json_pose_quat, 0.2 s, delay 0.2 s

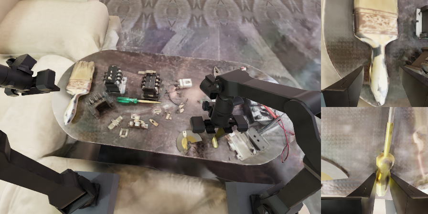R 217 -144 14, -39 -4 -92, 10 -100 0, 13. L 326 455 111, 27 -29 -92, 2 -95 31, 45. Camera 51 45 590, 43 3 -90, 6 -100 0
{"right": {"position": [0.217, -0.144, 0.014], "rotation": [0.009, 0.978, 0.048, -0.202], "gripper": 0.013}, "left": {"position": [0.326, 0.455, 0.111], "rotation": [0.155, 0.979, 0.031, 0.132], "gripper": 0.045}}

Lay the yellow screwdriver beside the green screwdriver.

{"right": {"position": [0.219, -0.136, 0.047], "rotation": [0.009, 0.980, 0.018, -0.200], "gripper": 0.000}, "left": {"position": [0.325, 0.455, 0.111], "rotation": [0.155, 0.979, 0.031, 0.131], "gripper": 0.044}}
